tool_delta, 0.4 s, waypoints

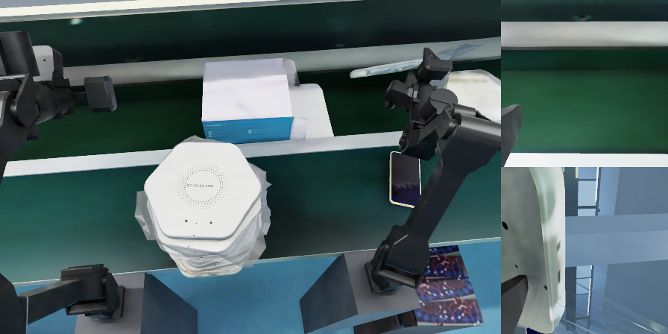R 438 592 658, 10 -18 98, -2 -98 -18, 86. L -347 476 449, -8 64 77, 100 1 10, 86. Camera 764, 0 86 50, 100 0 0

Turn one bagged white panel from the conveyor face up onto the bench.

R500498502500500500500 L500500500
